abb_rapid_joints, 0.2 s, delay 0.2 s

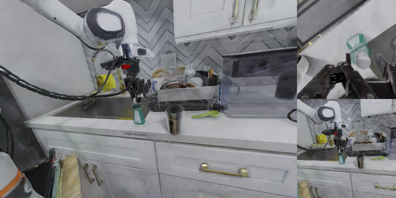R joints -1 -17 3 -138 0 122 2, 444 14 120, -2 0 -100, 0 100 0, 46. Camera 238 -394 273, 53 78 -33, 80 -59 -12
MoveAbsJ [-1.2,-16.9,3.3,-138.2,0.2,121.7,1.6], vmax, fine, tool0;
g_MoveTo 46.2;

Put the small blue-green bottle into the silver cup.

MoveAbsJ [-1.2,-17.8,3.2,-139.6,0.3,123.2,1.4], vmax, fine, tool0;
g_MoveTo 0.0;
